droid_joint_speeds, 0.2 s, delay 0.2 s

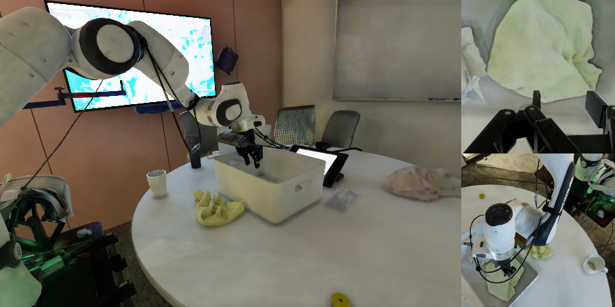R joints 15 48 -3 -81 2 145 3, 776 171 132, 25 3 -97, -14 99 0, 54. Camera 225 -549 473, 50 81 -30, 84 -54 -6

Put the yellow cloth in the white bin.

[0.11, -0.70, -0.09, -0.77, -0.04, 0.16, 0.05, 0.51]
